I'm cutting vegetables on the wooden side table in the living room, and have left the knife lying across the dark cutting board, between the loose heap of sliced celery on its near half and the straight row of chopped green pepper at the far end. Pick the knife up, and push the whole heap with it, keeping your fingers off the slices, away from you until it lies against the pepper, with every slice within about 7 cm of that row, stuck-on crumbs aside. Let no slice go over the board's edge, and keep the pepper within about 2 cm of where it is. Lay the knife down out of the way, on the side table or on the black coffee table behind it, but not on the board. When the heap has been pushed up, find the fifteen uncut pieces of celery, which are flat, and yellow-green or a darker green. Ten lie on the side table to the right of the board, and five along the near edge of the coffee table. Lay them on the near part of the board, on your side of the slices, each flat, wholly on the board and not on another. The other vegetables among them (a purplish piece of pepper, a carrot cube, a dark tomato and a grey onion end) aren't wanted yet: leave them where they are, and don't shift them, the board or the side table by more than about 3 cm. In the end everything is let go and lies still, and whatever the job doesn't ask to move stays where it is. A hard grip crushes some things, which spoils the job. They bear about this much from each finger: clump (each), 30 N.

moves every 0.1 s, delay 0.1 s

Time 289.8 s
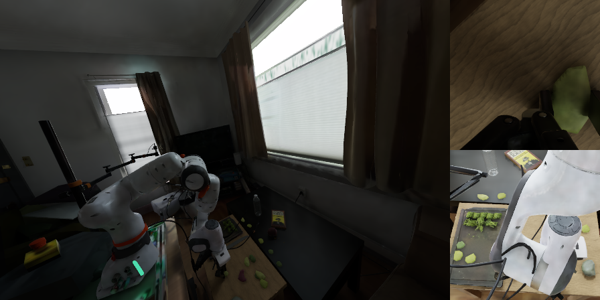C513 R456714392500600501527499596029e452547386

hold
R499486500
R499471500
R487456515500496501490
R475443531500491501490
R457450554499485502490
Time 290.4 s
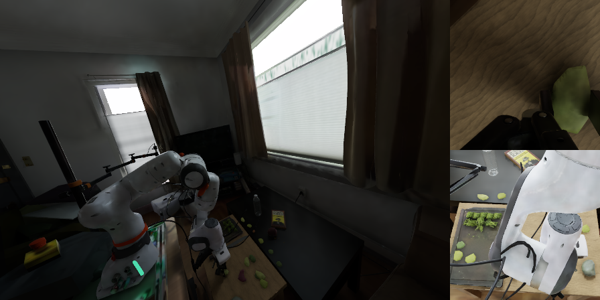C513 R456709395500600502525498597029e450543390

R444461569498480502490
R436474576497478501490
R434483576496478501490
R436487574496478500490
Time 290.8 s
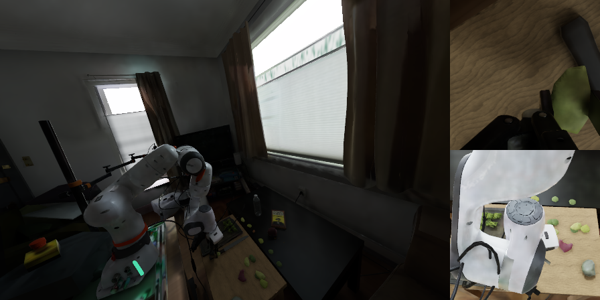C513 R441702419499600503504497600029e440536407

R440489572497479500490
R444490573497479500490
R445491574497479501490
R447494573497480502490
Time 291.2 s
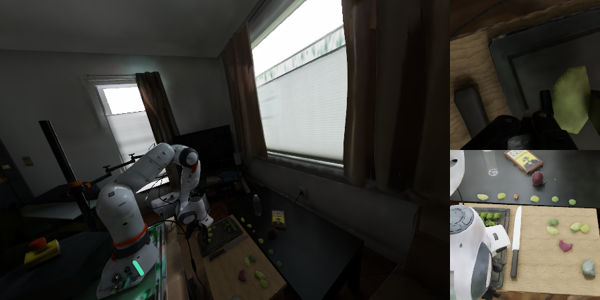C513 R425701440499600502483498599029e425535426

R449497572496480501490
R463510552496485501490
R476523533496491500490
R489526513497496501490
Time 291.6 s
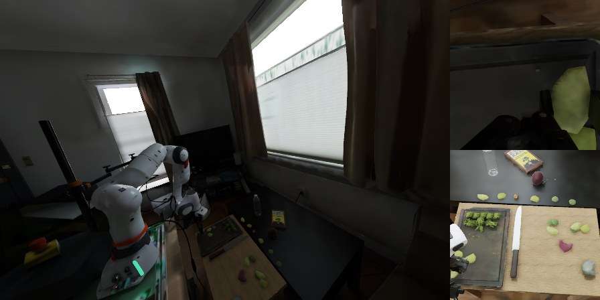C513 R411702461499600502464498593029e406535439

R498528499497499501490
R501520495497500501490
R501511496
R498503500
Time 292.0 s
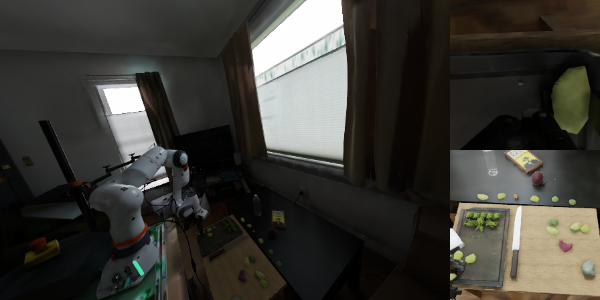C513 R410710463499600500462500593029e402541442

R496499501
R496498500
R495498499
R495498499
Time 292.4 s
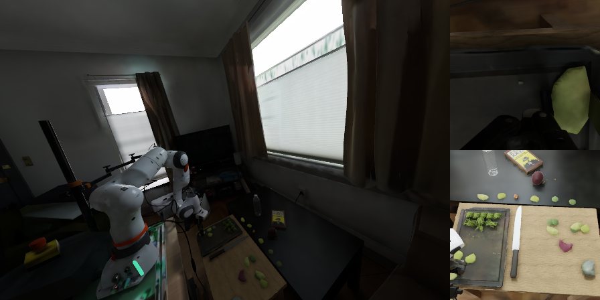C513 R411710463499600500462500592029e402542442

R496497499
R496497500
R496497500
R497497500
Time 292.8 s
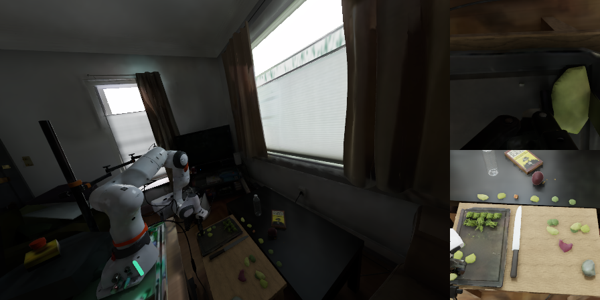C513 R410710463498600499461500592029e402542442

R499497500
R500498500
R501498499
R501499498
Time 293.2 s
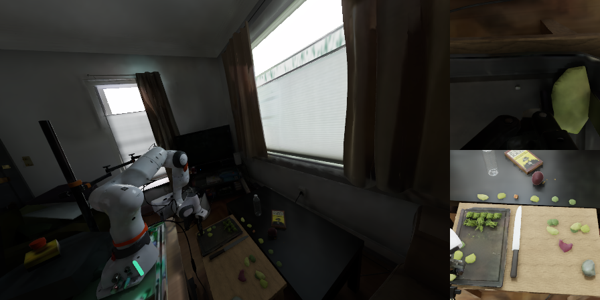C513 R409710463498600499461500592029e401542442

R501499498
R501499498
R501499498
R501499498
R501499498
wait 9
R500500500500500500514
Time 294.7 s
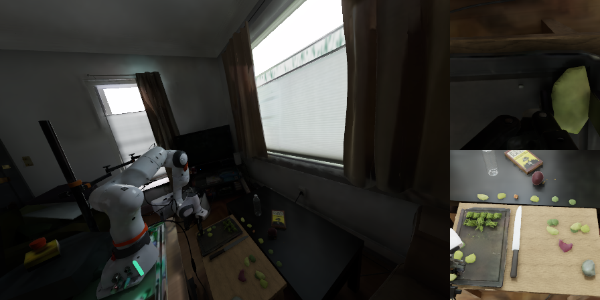C513 R410710463498600499461501592029e402541442

R500500500500500500509
R501487500500501500524
R502474499500501500517
R521467487500508500512
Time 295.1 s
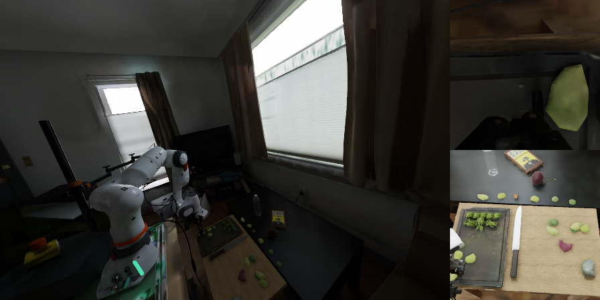C513 R410708463498600499461500592051e403539441

R540465475500515500500
R561474462500522501500
R573484454500526501500
R576492451500529501500
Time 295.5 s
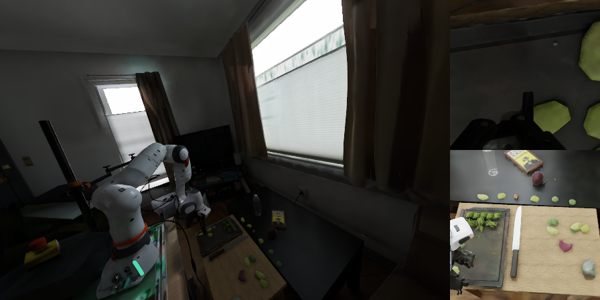C513 R422700456499600499474501597053e409533436

R575498453500529501500
R572500456501529501500
R571501459501529501500
R573501462501529501500
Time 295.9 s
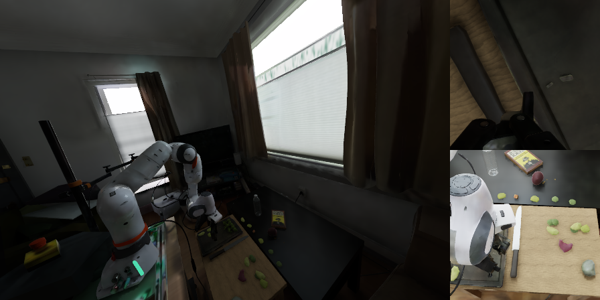C513 R446699438499600499502501600053e427531423

R575502464501530500500
R577502465501530500500
R577503465501530500500
R578505465501530500500
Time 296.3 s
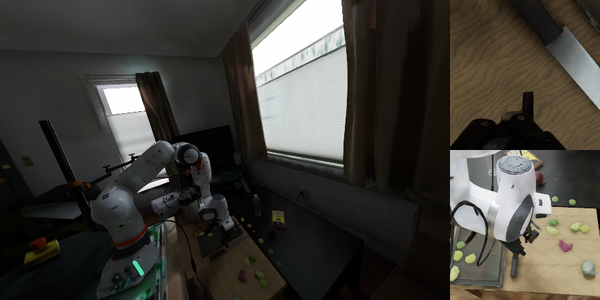C513 R471698421499600499534501594053e438531410

R579506465501531500500
R578511466501530500500
R577516467500529500500
R558530478500522500500
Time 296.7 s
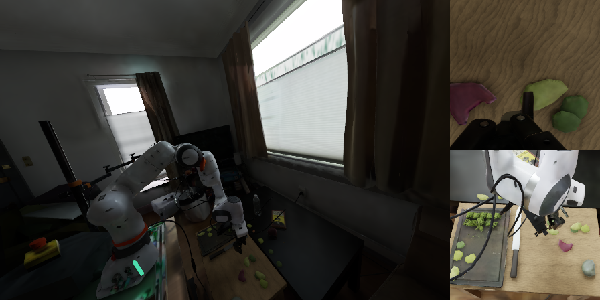C513 R494696407499600500559501580053e443533403

R540542489500515499500
R521545500500509499500
R509543506500505500500
R506532508500504500500
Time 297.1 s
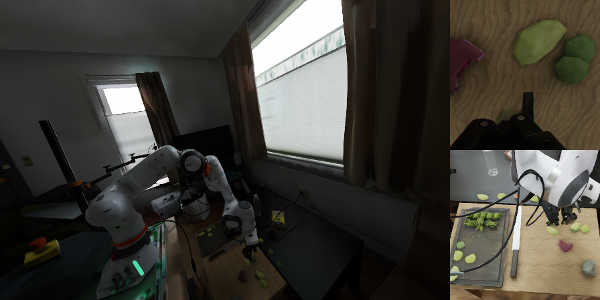C513 R502702401499600500567501574053e446539400

R507521509501503499500
R507513509501503499500
R506509509
R505509508
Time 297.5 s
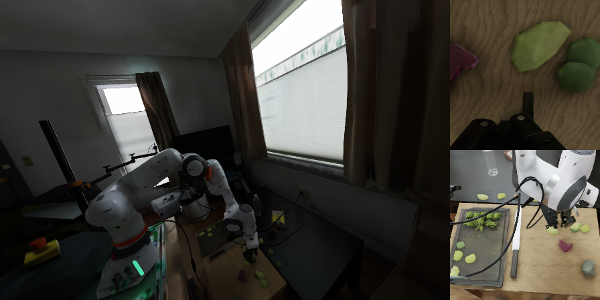C513 R502706402499600500568501573053e447544401

R504509508
R503509506
R502507504
R501505502
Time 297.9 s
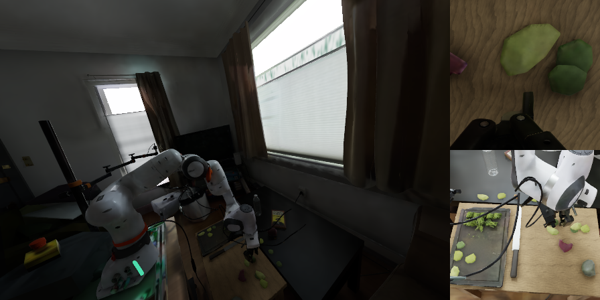C513 R503708403499600500570500572053e447546401

hold
hold
R500498500
R499498500
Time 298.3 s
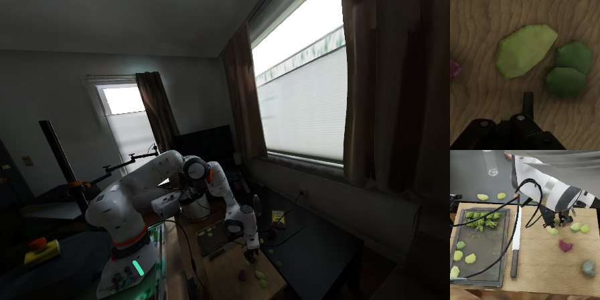C513 R504709404500600501570500572053e447547401

R499498500
R498498499
R499498499
R499498499
R499498499
R499498499
R499504498
R498510498
R499513498
R499517498
R501515499
R503512500
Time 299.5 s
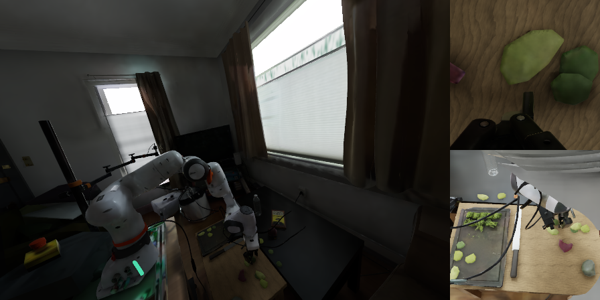C513 R502711403499600500570501572053e447548401

R505508501
R505506501
R504505501
R503504500
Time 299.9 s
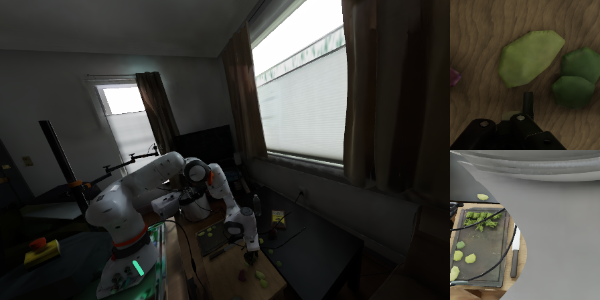C513 R503713403499600500570501572053e447551401

R502502500
hold
hold
hold
